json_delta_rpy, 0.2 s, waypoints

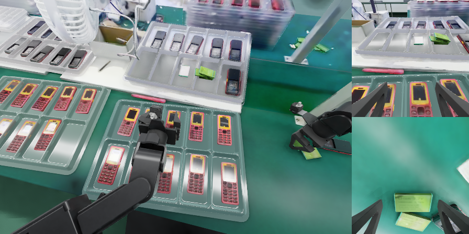R 416 -409 20, 1 1 -100, 51 -86 0, 80. L 474 60 109, 95 -16 -26, -17 -99 0, 70. Base. Camera 217 26 529, 50 0 -86, 0 -100 0

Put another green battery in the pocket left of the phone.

{"right": {"position": {"x": -0.8, "y": -1.0, "z": -2.7}, "rotation": {"roll": 0.3, "pitch": -0.1, "yaw": -0.3}, "grip": 0.81}, "left": {"position": {"x": 0.3, "y": 0.0, "z": 0.0}, "rotation": {"roll": 0.0, "pitch": 0.1, "yaw": 0.0}}}
